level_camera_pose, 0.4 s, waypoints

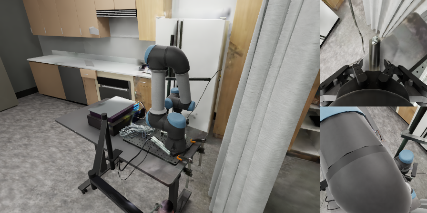R 166 761 1253, 17 99 4, 22 0 -97, 70. Camera 785, 0 44 90, 100 0 0
R542690563517599504522500403070

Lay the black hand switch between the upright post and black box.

R542692563517599504522500403070
